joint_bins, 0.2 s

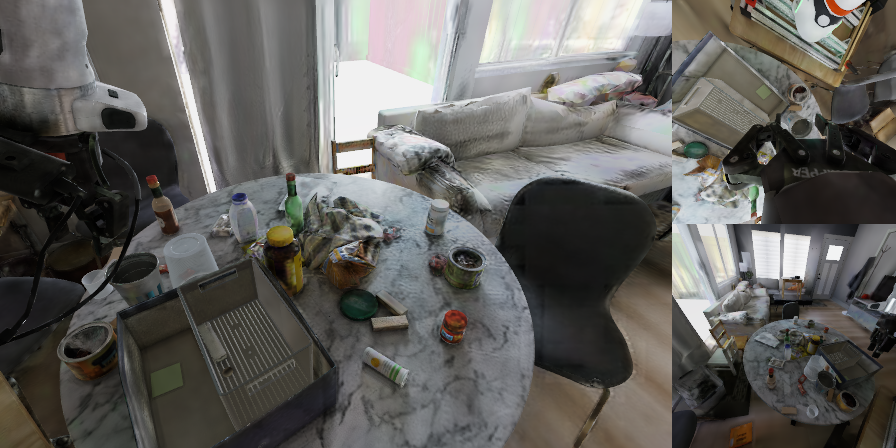R joints 3 -34 -15 -147 2 105 -32, 323 -41 306, -15 19 -97, -36 90 24, 63. Camera 238 -521 584, 66 47 -59, 58 -82 0

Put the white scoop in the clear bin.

135 127 137 120 129 138 129 184
